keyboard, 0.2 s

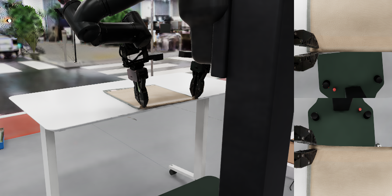R 231 357 1400, -15 98 -9, -52 0 85, 9. L -18 357 1250, 15 98 9, 52 0 -85, 9. Camera 378, 0 25 97, 100 0 0

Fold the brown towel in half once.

R> a1 r18 w2 i1 x9 L> a1 r18 w2 i1 x9
